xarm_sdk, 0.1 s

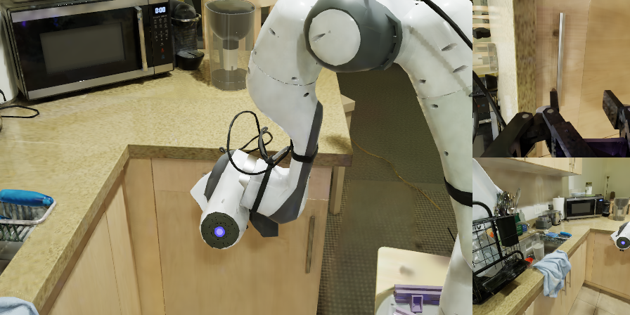R 477 -356 -36, 14 -92 -37, -10 36 -93, 50. Camera 214 652 646, 22 -84 -49, -97 -26 0
arm.set_servo_cartesian([476.9, -355.8, -36.0, -111.9, -2.5, -170.2])
arm.set_gripper_position(479)

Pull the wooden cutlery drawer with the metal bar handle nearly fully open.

arm.set_servo_cartesian([489.0, -398.8, -57.0, -106.0, -1.1, -170.3])
arm.set_gripper_position(484)
